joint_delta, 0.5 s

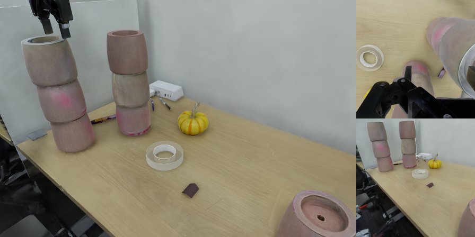R joints 7 -13 24 -105 6 96 27, 413 288 421, 2 2 -100, -4 100 2, 76. Camera 76 -368 556, 69 50 -52, 59 -81 0

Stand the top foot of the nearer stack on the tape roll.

R512561534541472503572500
